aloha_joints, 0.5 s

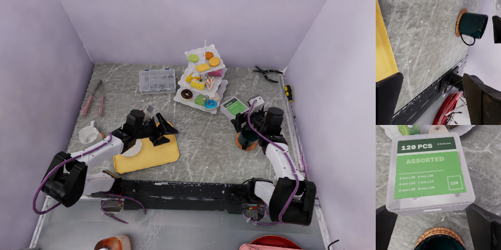R joints -5 64 31 5 -33 -16, 329 -249 137, 79 48 -39, 52 -85 0, 90. L joints -26 71 29 4 30 -64, 230 67 112, 41 -75 -52, 16 -50 85, 80. Camera -161 -13 972, 46 1 -89, 4 -100 1
[-0.454, 1.231, 0.510, 0.078, 0.516, -1.117, 0.88, -0.088, 1.122, 0.544, 0.086, -0.579, -0.288, 0.99]

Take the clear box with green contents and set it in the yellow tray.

[-0.400, 1.291, 0.402, 0.541, 0.859, -1.235, 0.89, -0.059, 0.946, 0.438, -0.041, -0.862, -0.427, 0.83]
